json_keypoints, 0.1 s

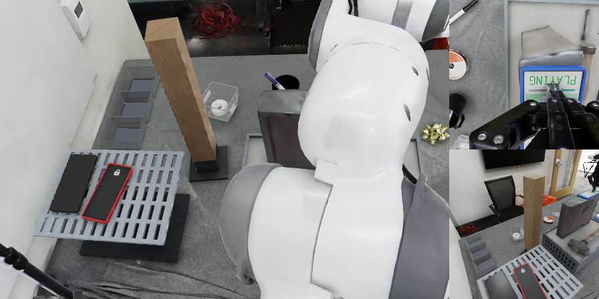R 606 -148 370, -3 4 -100, -100 0 3, 1. Camera -10 4 1066, 55 21 -81, 13 -98 -16
{"arm": {"points": [609.9, -152.3, 489.4, 616.4, -147.5, 369.2, 595.8, -147.5, 369.8]}}

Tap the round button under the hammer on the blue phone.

{"arm": {"points": [607.1, -144.4, 509.3, 636.5, -138.5, 389.3, 575.9, -139.6, 389.7]}}
